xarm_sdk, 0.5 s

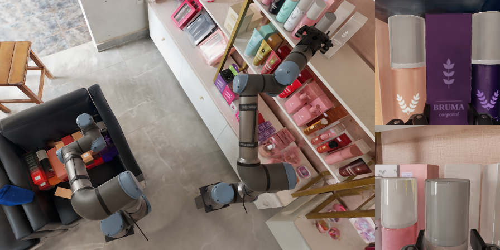R 494 -720 866, 58 -81 0, -81 -58 2, 59. L 506 333 107, 1 0 -100, 26 -96 0, 45. Camera -45 82 1520, 34 -21 -92, -26 -96 12
right.set_servo_cartesian([494.4, -720.3, 865.6, 93.0, -89.0, 32.7])
right.set_gripper_position(569)
left.set_servo_cartesian([505.7, 332.5, 106.6, 180.0, -0.7, 15.3])
left.set_gripper_position(439)

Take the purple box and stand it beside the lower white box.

right.set_servo_cartesian([495.1, -721.2, 864.9, 91.5, -89.1, 34.2])
right.set_gripper_position(562)
left.set_servo_cartesian([503.4, 331.6, 110.5, 180.0, -0.7, 15.3])
left.set_gripper_position(54)
